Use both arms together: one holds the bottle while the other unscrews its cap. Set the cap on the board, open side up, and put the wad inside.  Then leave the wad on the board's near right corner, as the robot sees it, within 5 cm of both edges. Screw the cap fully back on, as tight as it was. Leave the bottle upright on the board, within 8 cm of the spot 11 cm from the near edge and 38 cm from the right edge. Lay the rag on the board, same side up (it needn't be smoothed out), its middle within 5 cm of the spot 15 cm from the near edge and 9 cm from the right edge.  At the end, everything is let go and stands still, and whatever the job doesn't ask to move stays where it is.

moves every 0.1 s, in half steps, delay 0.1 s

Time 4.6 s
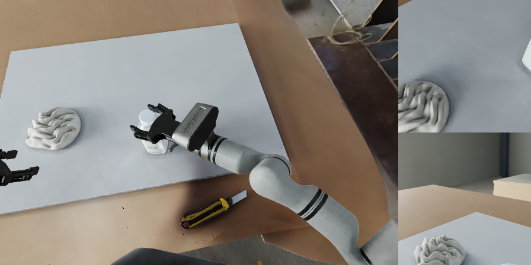C563 R466628327418526551553500585063e573604247 L405626296528583548584503446063e393597225

R502500504
R502500504
hold
hold
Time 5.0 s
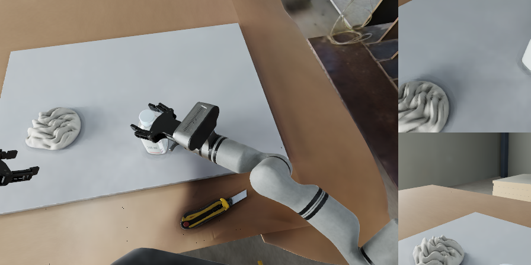C563 R466628327418526551553500585063e573604248 L405626296528583548584503446063e393597225

hold
hold
R500500500500500500460
R500500500500500500460
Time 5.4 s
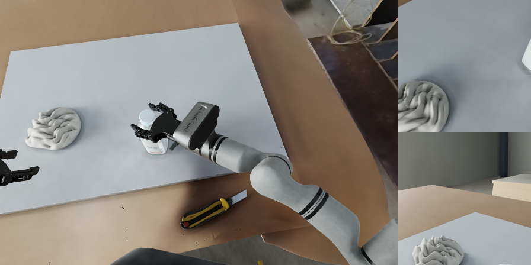C563 R466628327418526551553500585057e573604248 L405626296528583548584503446063e393597225

R500500500500500500468
R500502500500500500482
R500500500500500500482
R500500500500500500482
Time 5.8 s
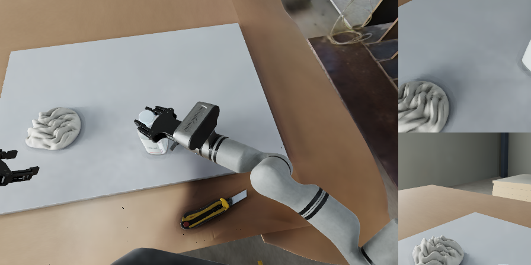C563 R466628327418526551553500585037e573604248 L405626296528583548584503446063e393597225

hold
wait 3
R500488498
R498474498
R482472500
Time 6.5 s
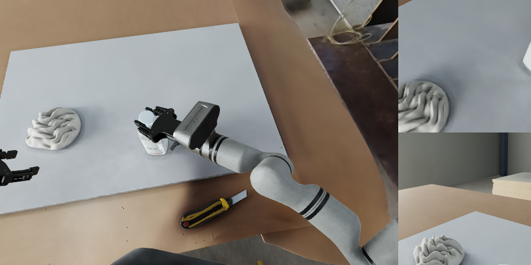C563 R466627327418527551553501585037e573604248 L405626296528583548584503446063e393597225

R468476502
R463490496e479494514
R470496497e485492514
R484502504
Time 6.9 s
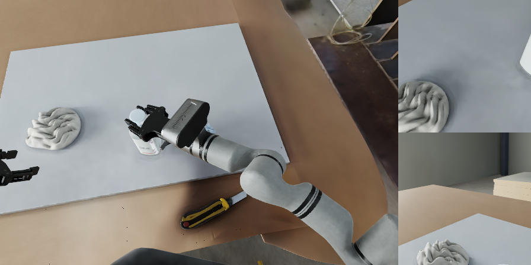C563 R461625326418527551553501585037e570603249 L405626296528583548584503446063e393597225

R490506503
R494508501
R496508500
R498502502500500502526e505486511
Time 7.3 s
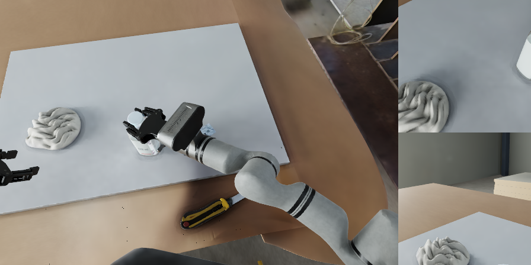C563 R459628327418527551553500585037e569603251 L405626296528583548584503446063e393597225

R500500502500500500526e505488509
R500500502502500500521
R500498502502502500505
hold
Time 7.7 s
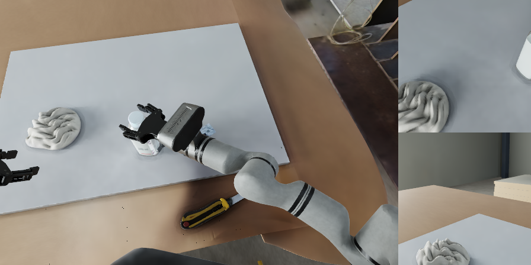C563 R459628327418526551553500585062e570601252 L405626296528583548584503446063e393597225

Re502496504
Re505492507
R502506504
R500518502
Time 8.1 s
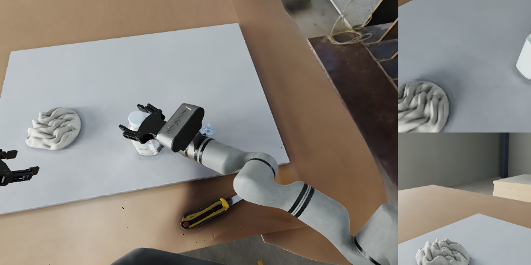C563 R459628327418526551553499585062e570601252 L405626296528583548584503446063e393597225

R500514498
R500508502
R500510500
R500514500
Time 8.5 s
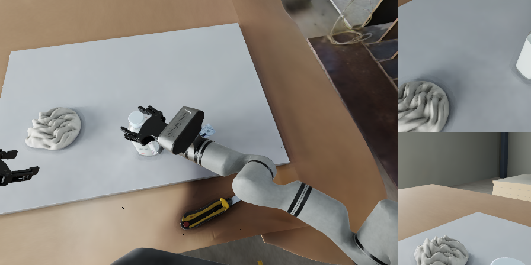C563 R459631327418526552553499585062e570599254 L405626296528583548584503446063e393597225

R500504500e504474520
R500506500e504472522
R500508500506496497500e501468524
R498510498e499466526
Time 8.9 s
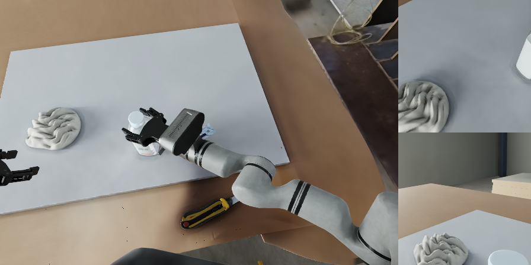C563 R459634327418526551553499585062e571597256 L405626296528583548584503446063e393597225

R500502504
hold
hold
hold
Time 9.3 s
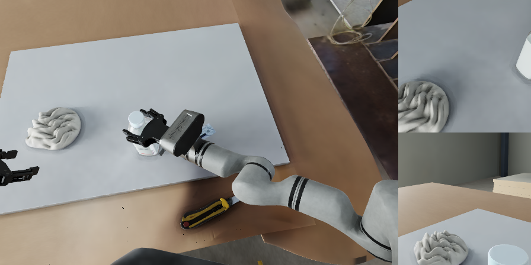C563 R459635327418526551553500585062e570593259 L405626296528583548584503446063e393597225

hold
hold
hold
R500500498500500500475
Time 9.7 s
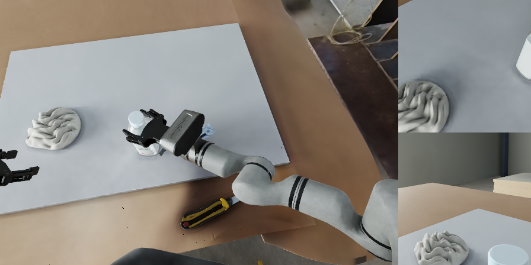C563 R459635327418526551553500585062e570593259 L405626296528583548584503446063e393597225

R500500498500500500475
R500500498500500500482
R500500498500500500482
R500500498500500500483
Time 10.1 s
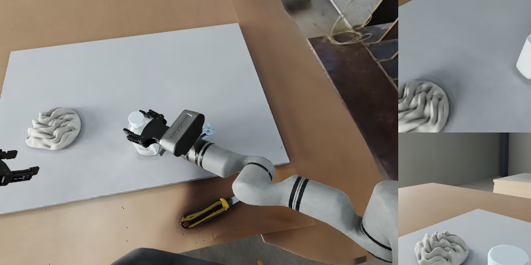C563 R459634327418526551553500585056e571593259 L405626296528583548584503446063e393597225

hold
hold
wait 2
L504500502500504502500e500500504
L513500511502512504500e499500512
